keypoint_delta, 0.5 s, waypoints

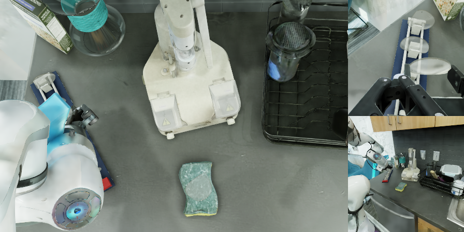R -320 799 264, -37 68 63, 80 -11 59, 58. Camera 888, -10 95 31, 99 10 0

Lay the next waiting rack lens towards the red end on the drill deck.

R568466512556522506455500475
